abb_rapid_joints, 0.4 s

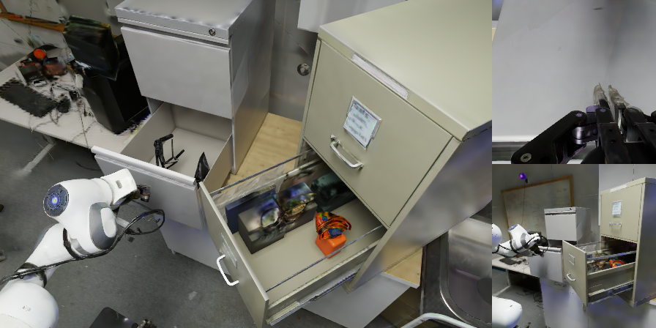R joints 17 -32 8 -146 -20 152 34, 484 204 288, 67 6 -74, -9 100 0, 0. Camera 107 -351 1113, 57 29 -77, 45 -89 0
MoveAbsJ [16.8,-31.7,8.5,-145.8,-19.5,151.8,34.5], vmax, fine, tool0;
g_MoveTo 0.0;

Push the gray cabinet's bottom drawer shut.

MoveAbsJ [15.7,-27.5,8.4,-142.6,-20.3,153.0,34.2], vmax, fine, tool0;
g_MoveTo 0.1;
